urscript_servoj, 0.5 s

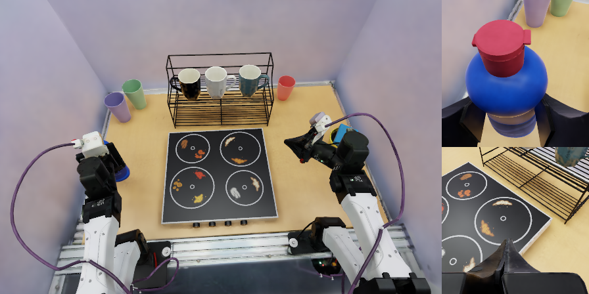R joints -4 42 32 -1 -46 -7, 268 -204 242, 73 67 -14, 68 -74 0, 0. L joints 12 40 27 -1 -9 -1, 283 395 204, 90 36 -23, 37 -93 -1, 53. Camera -129 27 879, 52 -2 -85, -7 -100 -2
servoj([-0.0783, 0.7314, 0.5641, -0.0091, -0.8093, -0.1240]) # right
rq_move(255) # right
servoj([0.2090, 0.6944, 0.4718, -0.0152, -0.1591, -0.0115]) # left
rq_move(96) # left

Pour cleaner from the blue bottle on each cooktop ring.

servoj([0.1997, 0.6713, 0.5280, -0.0064, -0.1775, -0.0182]) # left
rq_move(217) # left
